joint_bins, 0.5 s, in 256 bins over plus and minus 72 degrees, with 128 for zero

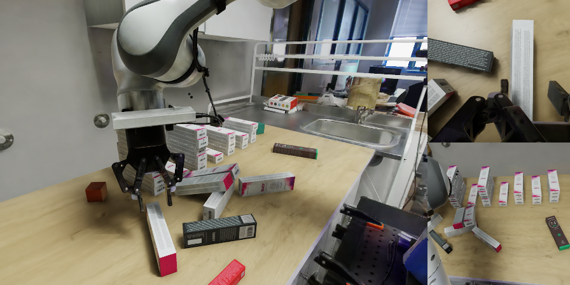R joints 12 28 20 -103 9 116 50, 474 356 87, -34 16 -93, 42 91 0, 51. Camera 135 569 365, 62 -70 -35, -75 -66 2

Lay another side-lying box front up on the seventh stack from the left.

129 131 128 124 128 135 128 149
